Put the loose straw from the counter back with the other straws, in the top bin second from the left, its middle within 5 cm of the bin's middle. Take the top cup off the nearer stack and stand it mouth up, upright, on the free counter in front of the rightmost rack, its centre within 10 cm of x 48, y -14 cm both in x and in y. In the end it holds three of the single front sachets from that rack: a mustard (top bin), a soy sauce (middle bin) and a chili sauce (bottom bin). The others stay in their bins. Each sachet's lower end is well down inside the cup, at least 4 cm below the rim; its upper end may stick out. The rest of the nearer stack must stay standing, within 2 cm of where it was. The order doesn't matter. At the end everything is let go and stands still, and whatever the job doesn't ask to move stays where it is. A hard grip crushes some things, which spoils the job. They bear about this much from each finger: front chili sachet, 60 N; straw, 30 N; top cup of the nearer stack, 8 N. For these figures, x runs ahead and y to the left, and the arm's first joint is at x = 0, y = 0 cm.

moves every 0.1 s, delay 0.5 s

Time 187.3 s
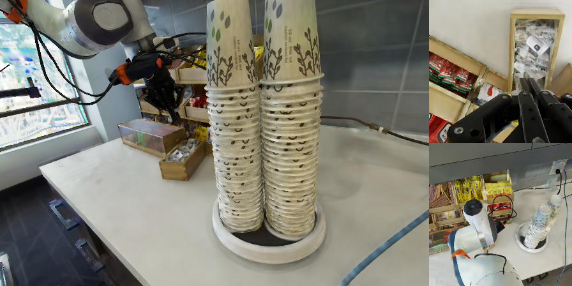C522 R469541400521596515406516530004e382442303

R514535483492500511514
R513539485493500509500
R510540489494499508500
R505534493495499506491
R501530496497499505486
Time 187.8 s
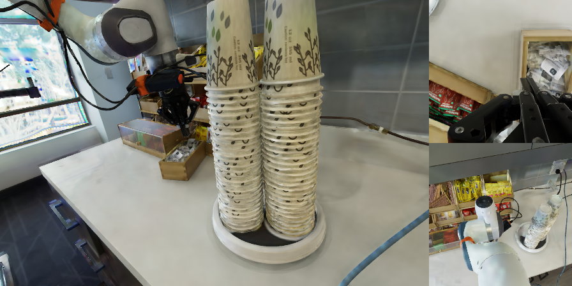C522 R475553392509599507405507531003e390445310

R500525498498499503489
R499522499
R499520499
R499518498
R498514498
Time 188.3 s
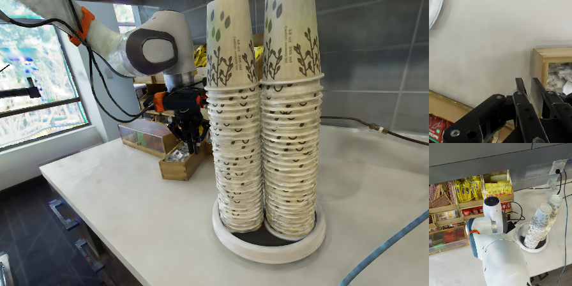C522 R479565388501600501405501532005e398448316

R497513497
R497513497
R497514497
R496515497
R496513496
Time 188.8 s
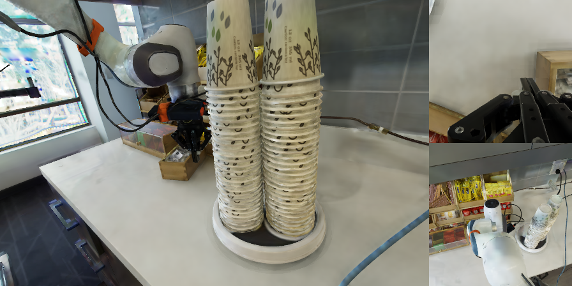C522 R479571389501600500405501532003e400450318

R496510496
R496507496
R496506496
R496505496
R496505496
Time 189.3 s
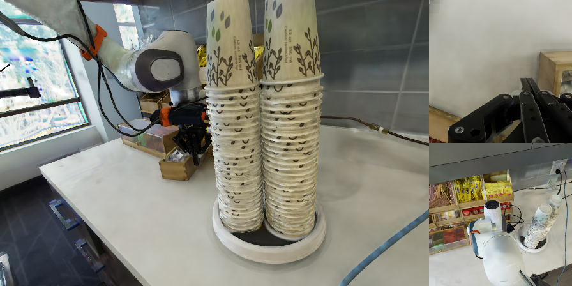C522 R480574389501600500405501532003e401451319

R496505497
R496504498
R497502500
hold
hold
hold
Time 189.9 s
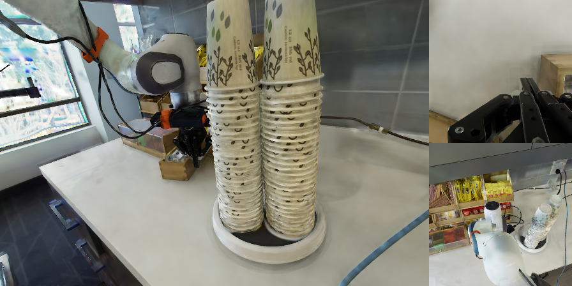C522 R479575388500600500405500531003e402451319

hold
hold
R496499501
R491499503
R486499504500502500497
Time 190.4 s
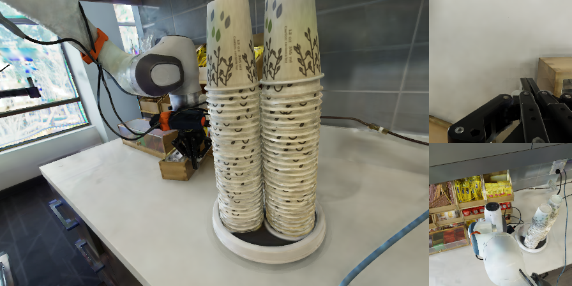C522 R478576388500600500405500531003e402451319

R483498504500504500514
R482497504500508500500
R481496503499511499500
R480495504499512499491
R479495504500513499486
R479495505500513499489
R480496504500514499500
R480496505499514499500
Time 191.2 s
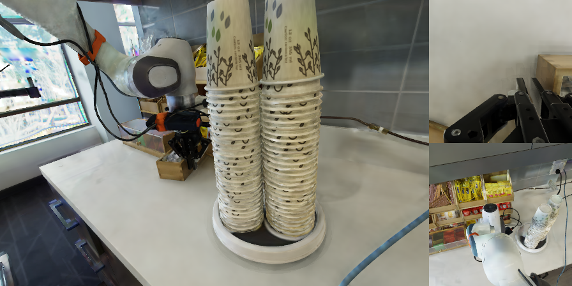C522 R475577390499600500406499533015e401451319

R481496505499514499500
R482496506499513499500
R484496505500512499497
R487496503500509499514
R488496502500509499500
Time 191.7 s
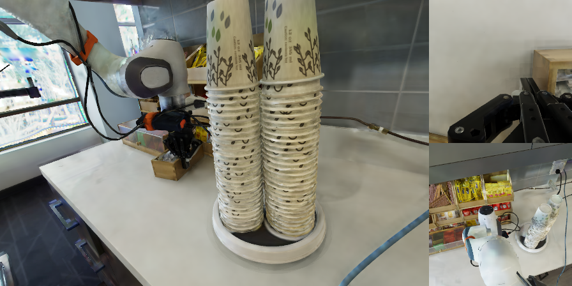C522 R470577392499600500411499546003e399450319

R488495503500509499500
R488495503499508500491
R487495504499508500486
R487496505499509500489
R489496503499507500500
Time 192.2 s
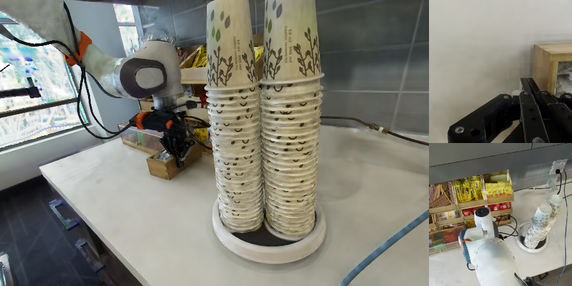C522 R465577394499600500418499557008e398449319

R491496501499505500500
R493496499499503500500
R494496499
R494496499
R494496498
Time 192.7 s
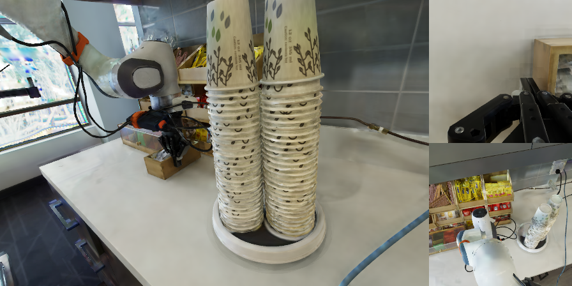C522 R463577396499600500423499564003e397449319

R496497498
R498498497
R500499497
R500500498
hold
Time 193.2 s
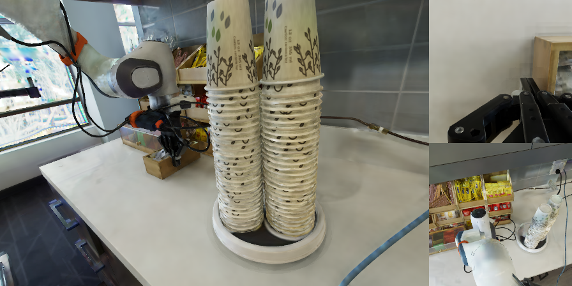C522 R461576397500600500424499566003e396449319

hold
hold
hold
hold
hold
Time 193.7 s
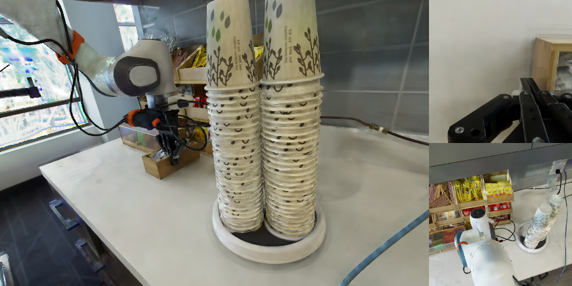C522 R461575396499600500425500566003e395448318

R501501493
R501501486
R491502476
R481503468
R473503464
R469503462502499498497
R478501472503499498514
R475499488503499498517
R471498503503499498516
R466499518502499498508
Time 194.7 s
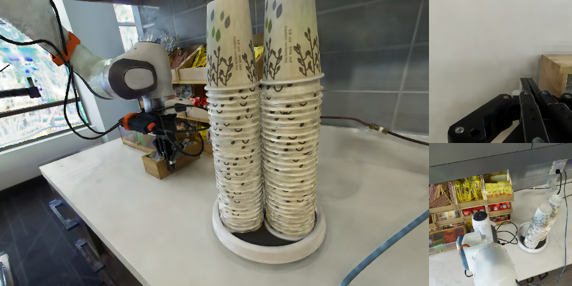C522 R456578388498600497426500567003e393447315

R464499528502500498500
R474499525
R483500523
R490500522
R499500521
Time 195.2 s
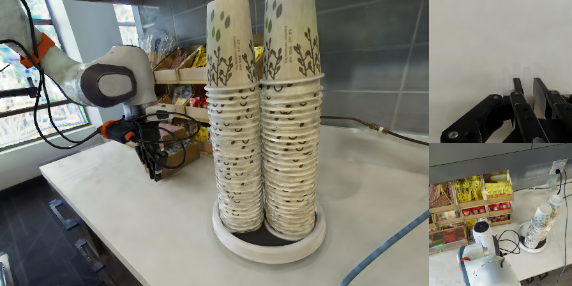C522 R446578383498600498425500566020e387444310

R505500522
R510501521
R513503520
R513504519
R513505518
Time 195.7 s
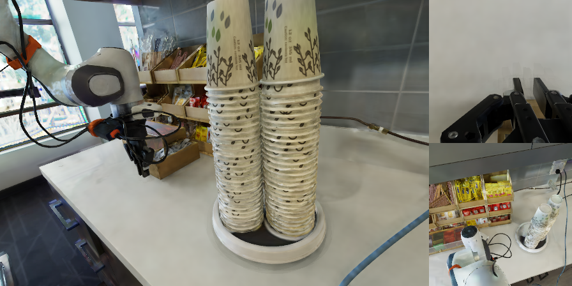C522 R437578389499600498425500566020e385444310

R511505515
R511504514
R511503514
R511503513
R512503514
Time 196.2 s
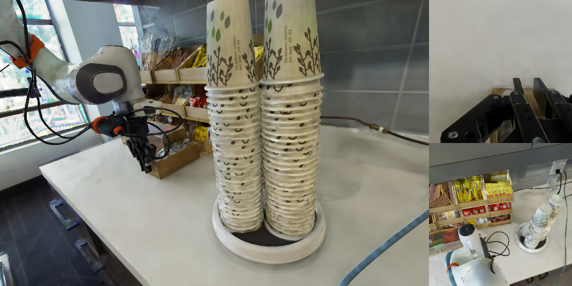C522 R439577394500600499425500566020e386444312

R512503514
R511503512
R510503510
R508503508
R508503507
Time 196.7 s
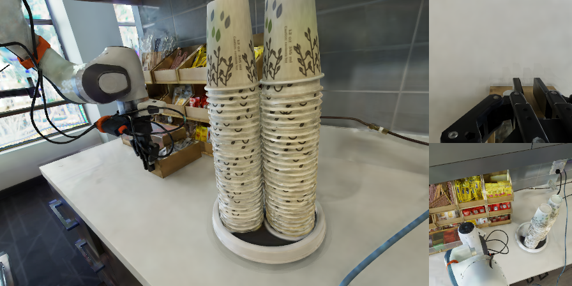C522 R440577396500600500425500566020e388445314

R507502506
R507502506
R506502505
R504502504
R502502503
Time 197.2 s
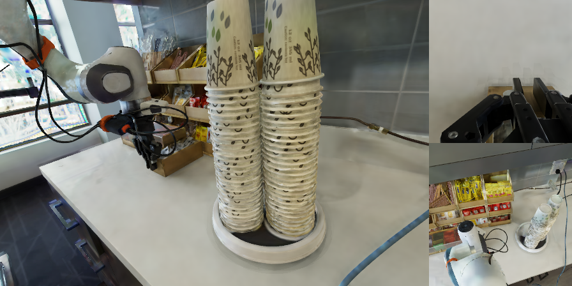C522 R441577398500600500425500566020e389446315

hold
hold
hold
hold
hold
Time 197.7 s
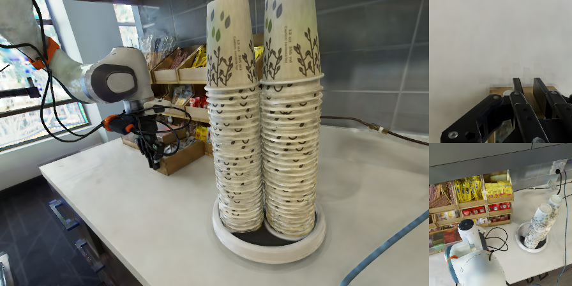C522 R444578399500600499425500567020e390446317

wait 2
R494495493
R488491486
R487472484504495495540
R486454483507491491540
R490434484509485485540
R492422484510481481540
R497420480505478477540
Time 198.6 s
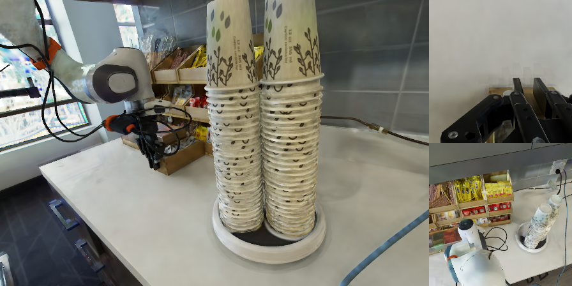C522 R443578399500600499425500566020e388446315

R501423477499476474537
R505433474492477472528
R509442473487478472519
R513449474483479472510
R515453475481480472500
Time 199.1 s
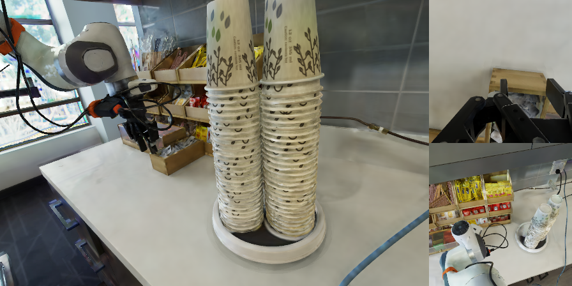C522 R443560398514599506418508556054e379442304

R516455476480481473500
R517454477480481473500
R517454477479481473500
R516454476479481473500
R515456473476481474500
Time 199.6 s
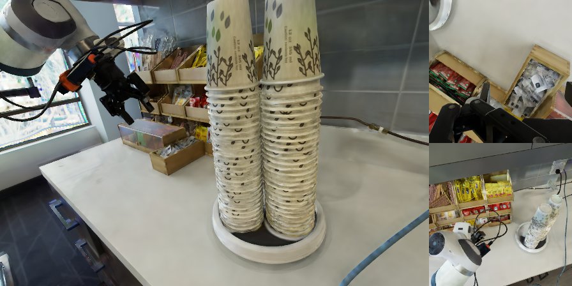C522 R448533391551586502417549526086e363442288

R515458470474482475500
R515462466471485477500
R515465464469487479500
R515470462466491481500
R515474460465494483500
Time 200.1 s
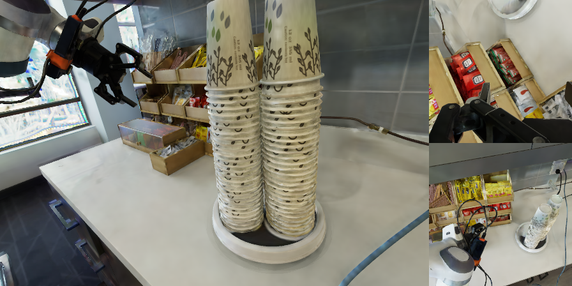C522 R456514386579561498439579493086e355444284

R515479459463497485500
R515483458462499486500
R515487457461501488500
R514490456461503489500
R514492456461505490500
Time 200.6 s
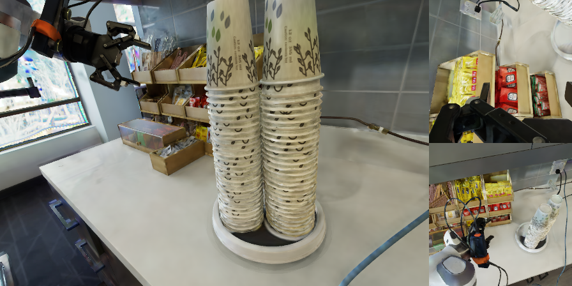C522 R464500376593536494465583458086e348446280

R514493456461506490500
R516494457462507491500
R517495457462507492500
R521497460466507493500
R525500464468507494500
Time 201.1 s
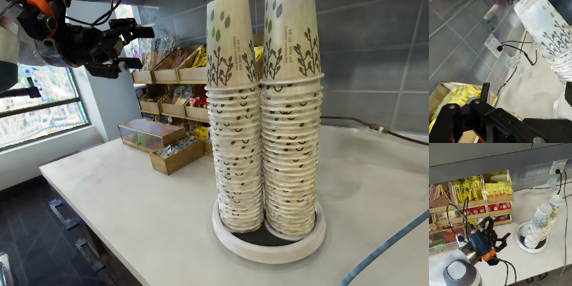C522 R472491361598508480479557420086e343448281

R531504470474507496500
R537507475478507499500
R534510483484507501500
R529511488488506502500
R519510494492504503500
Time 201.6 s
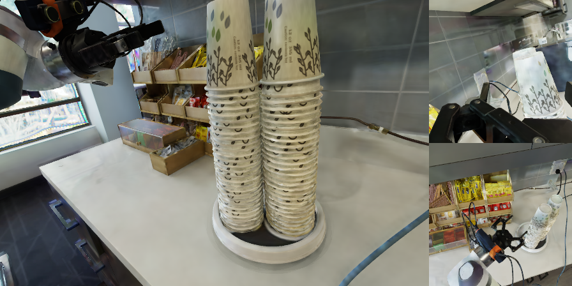C522 R479486348596486474478524405086e342448285

R512509498495502503500
R506508498497502503500
R503507497498502503500
R502507497498502503500
R502507497498502503500
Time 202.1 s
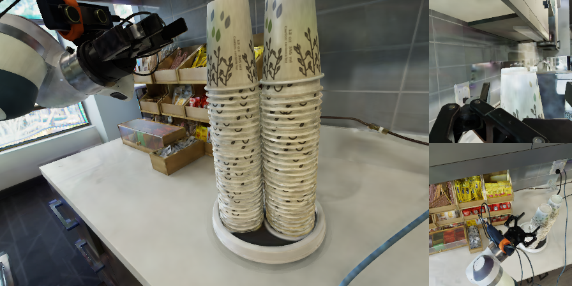C522 R490485340592474472472504404086e346445292

R502507497499501503500
R502506496
R501504496
R500503498
R499502499
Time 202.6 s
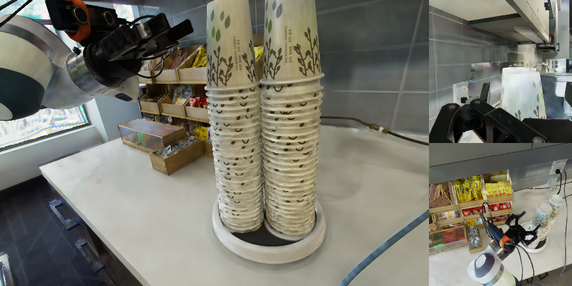C522 R492486340592474472471501404086e349445294

R499502501
R499501501
hold
hold
R498499501
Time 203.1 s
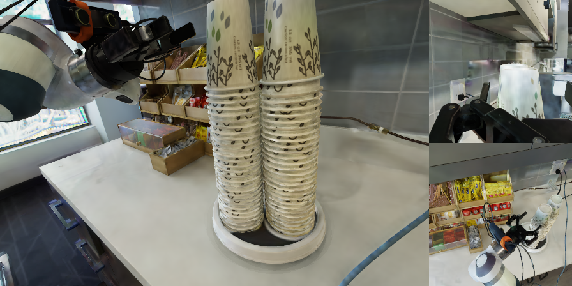C522 R492487339592475471470499405086e350444294

R498499500
R499498500
R499498499
hold
hold
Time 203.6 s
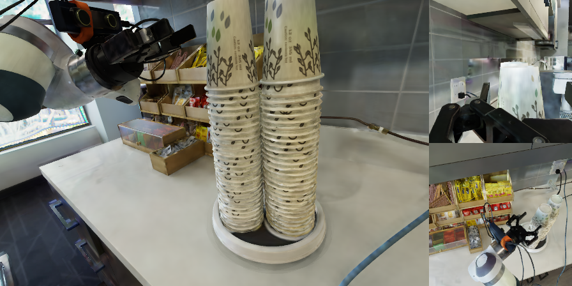C522 R492487339593476471470500405086e350444294

hold
hold
hold
hold
R509501496499501499500
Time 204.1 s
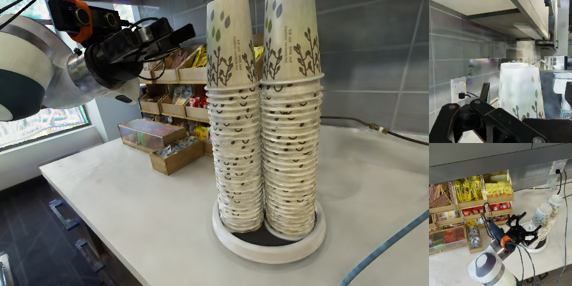C522 R492487339593476471470500404086e350444293

R518501493499502498500
R532501489498502496500
R544500488498502494500
R542501491499502495500
R541503493500502495500
R538502496500501495500
R530501499500500495500
R523504500501499496500
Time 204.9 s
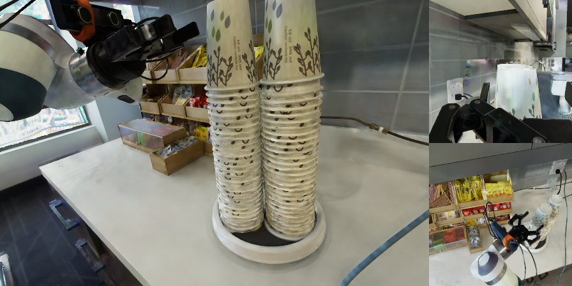C522 R496486336592474470469498405086e353444295

R517506501501499496500
R512508502501499496500
R509509503501499496500
R508510503501499497484
R507510504501498497484
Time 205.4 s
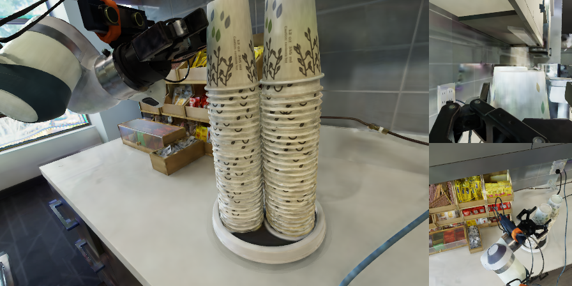C522 R507487333590472468466498406086e362442298

R506509505501498496487
R505508505501498496500
R504509504501498496500
R504509505501498496500
R503508505500498496500
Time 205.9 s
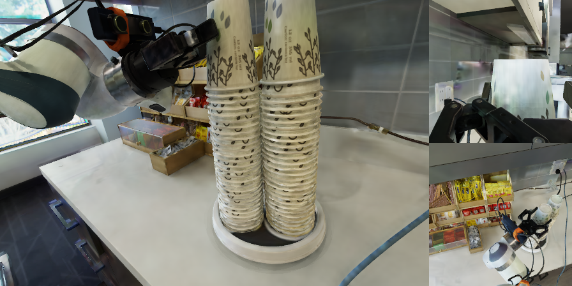C522 R508491332590472467465498406073e367441300

R503507505500498497500
R503506504500498497500
R502506504501498497500
R502506504501498497500
R502506504501498497500
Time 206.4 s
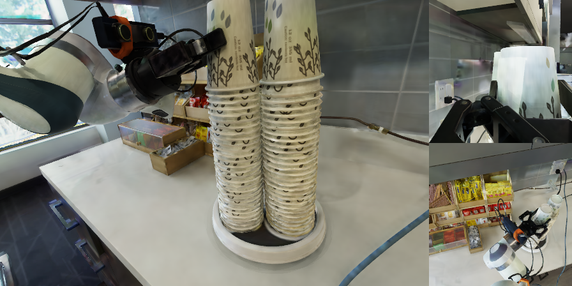C522 R509493332590472467465499406070e369441300

R502506504501498497500
R502506503501498497500
R502505503
R503505502
R502505501
R501505501
R501505501
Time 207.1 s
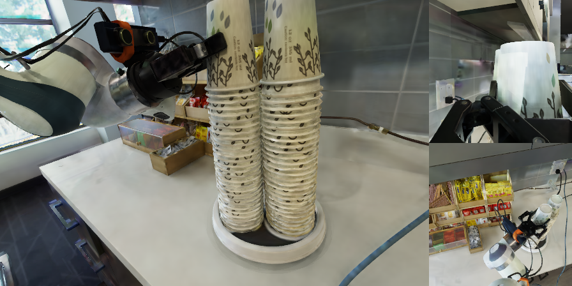C522 R509494333590470467466499406070e371441301

R501504501
R501504501
R501504500
R501504500
R501504500
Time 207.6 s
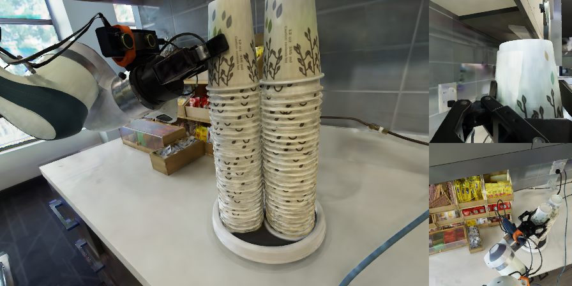C522 R509494333589468468467500406070e372441302

R501504500
R501503500
R501503500
R501503500
R501503500
R501503500
R501503500
R501503500
R501503500
R501496500
R501490500
R501482500
R500474500500499501500
R499463499499497500500
R498451498499495499500
R497446497498496498500
R496446496498497497500
R495456496498498497500
R495466496498499497500
R495473496498500497500
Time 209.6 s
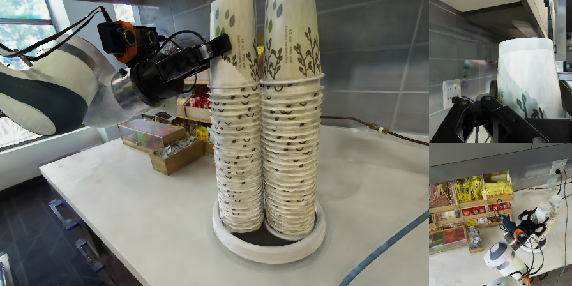C522 R511494334591472471470501405070e370441301

R496476496497501497500
R496476496497501497500
R496476495498501497500
R496479496
R496484497
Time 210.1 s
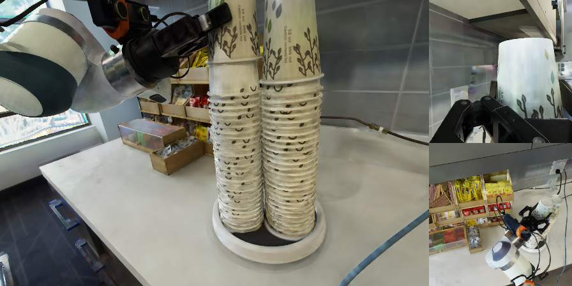C522 R511486335593472475474501403070e363442299

R498492500
R499498501
R500502501
R501504501
R501503501
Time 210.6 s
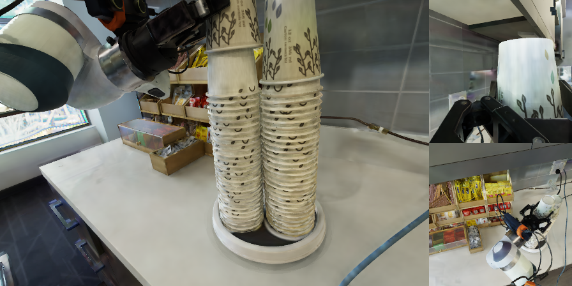C522 R510480333592469475473500404070e361442298

R501503501
R501503501
R501503501
R501502500
R500501500
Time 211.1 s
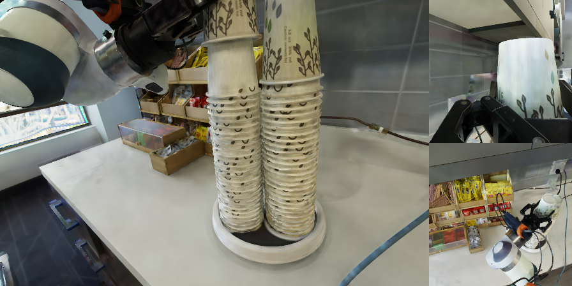C522 R509479333592469475473500404070e359442297

hold
hold
hold
R500489499500502500500
R500480499
